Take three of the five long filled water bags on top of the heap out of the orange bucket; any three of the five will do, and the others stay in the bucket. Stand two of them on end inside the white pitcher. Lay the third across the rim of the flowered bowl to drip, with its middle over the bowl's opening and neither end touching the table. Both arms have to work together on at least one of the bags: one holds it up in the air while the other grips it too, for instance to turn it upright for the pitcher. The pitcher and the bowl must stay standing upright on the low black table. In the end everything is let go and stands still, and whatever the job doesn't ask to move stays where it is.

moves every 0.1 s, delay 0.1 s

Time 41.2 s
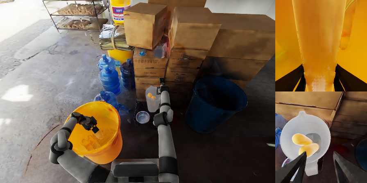C548 R555715446499577564600499504052e536656336 L404743370501600504432504427042e412653294

R528473480493506497500 L512436510505498497490
R530480478493507498500 L523438514508496496490
R530485477493507499500 L533441518510495494490
R523490481494505499500 L543453521511494493490
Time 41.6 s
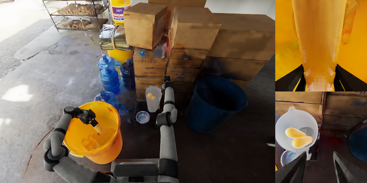C548 R565708438505583555600497495052e539652333 L412720374507599513436514424041e414647287

R516491487496504499500 L548462524512494493490
R507494494 L548475522511495493490
R502496498 L546481522511495493490
R500497500 L554487526512494493490
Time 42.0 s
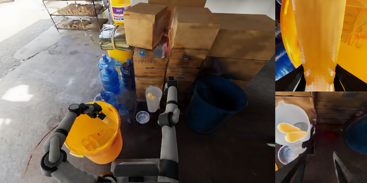C548 R569706434507585552600496492052e541651333 L431708384513594531448533421042e417643284

R501496500 L563489529513494492490
R501498499 L570495530513495492490
R500498500 L570498530512495492490
R500498500 L569503531512495493490
